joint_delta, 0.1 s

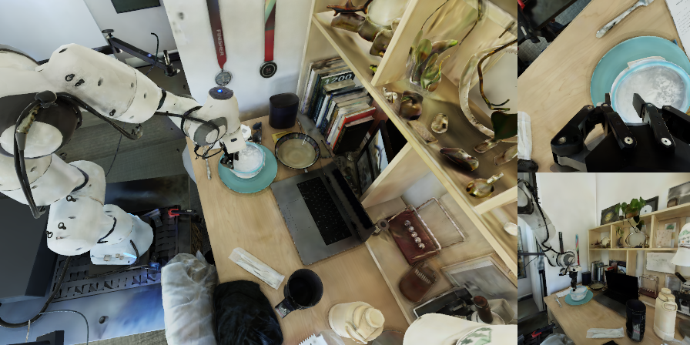R joints 2 2 26 -144 -7 145 63, 413 209 128, 0 -4 -100, 52 85 -4, 42. Camera 415 -328 954, 9 50 -86, 98 -18 0

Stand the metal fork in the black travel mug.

R503510521518516475379499
